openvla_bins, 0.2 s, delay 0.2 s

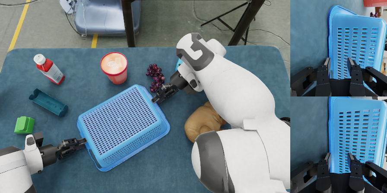R 55 13 867, -68 62 39, -52 -4 -85, 35. L -259 192 806, 74 -18 65, 45 -59 -68, 35. Camera 843, -3 -38 -92

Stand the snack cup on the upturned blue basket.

130 115 108 132 127 125 106 125 104 108 142 130 146 209
